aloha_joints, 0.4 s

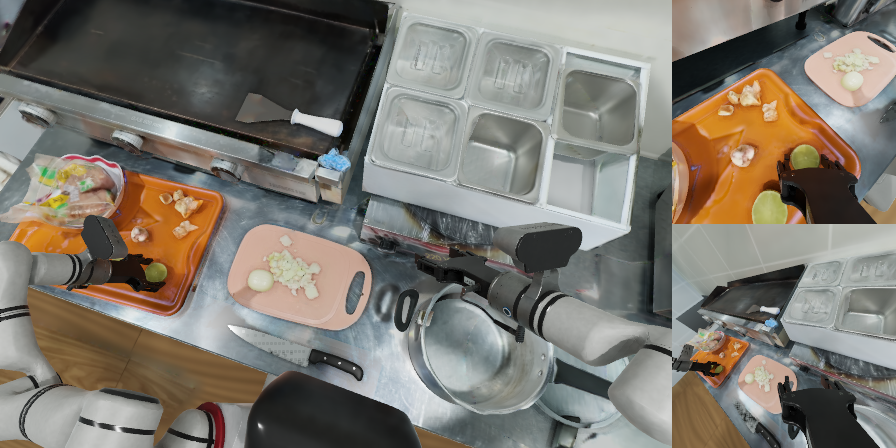R joints 51 53 -89 -114 -81 -79 220, 359 -91 310, 41 53 -75, 51 -81 -29, 63. L joints 10 -79 56 75 109 97 -107, 207 502 38, 27 -21 -94, -61 -80 0, 63. Camera 146 20 901, 34 11 -93, 31 -95 0
[0.174, -1.370, 0.975, 1.302, 1.900, 1.688, -1.871, 1.00, 0.893, 0.924, -1.560, -1.983, -1.422, -1.380, 3.848, 1.00]

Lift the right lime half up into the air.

[0.166, -1.386, 0.987, 1.294, 1.913, 1.670, -1.866, 1.00, 1.015, 0.969, -1.634, -1.934, -1.444, -1.389, 3.898, 1.00]
